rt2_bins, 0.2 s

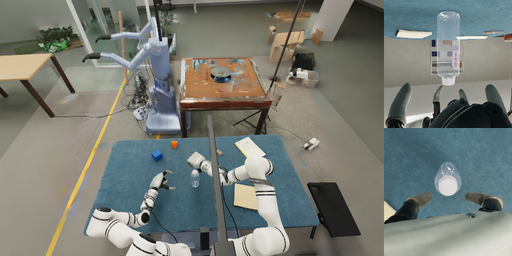R 463 6 199, 0 0 -100, 75 66 0, 52, tips 4 92 129, -4 138 140, -16 84 83, -30 82 72, -46 85 63. L 425 159 136, 20 -95 -24, 98 21 0, 93, tips 25 69 142, 31 150 143, 36 81 84, 45 81 68, 59 83 57. Camera -127 42 1236, 67 -3 -74, -7 -100 -3

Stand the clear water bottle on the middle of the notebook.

0 126 130 122 128 128 128 104 128 128 128 128 128 128 128 128 128 128 128 128 128 128 128 128 128 128 128 128 128 0 128 128 128 128 128 128 128 128 128 128 128 128 128 128 128
